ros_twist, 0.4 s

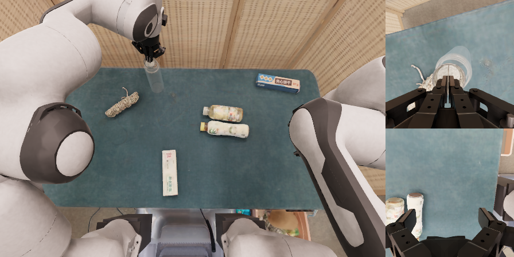R 315 -353 313, -2 1 -100, -100 -1 2, 85. L 686 131 231, 3 16 -99, -24 -96 -16, 2. Camera 139 -32 877, 35 -2 -94, -1 -100 2

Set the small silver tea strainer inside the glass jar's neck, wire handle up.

right_twist: {linear: {x: 0.000, y: 0.000, z: 0.000}, angular: {x: 0.00, y: 0.00, z: 0.00}}
right_gripper: {position: 0.085}
left_twist: {linear: {x: 0.000, y: 0.000, z: 0.001}, angular: {x: 0.00, y: 0.00, z: 0.00}}
left_gripper: {position: 0.000}
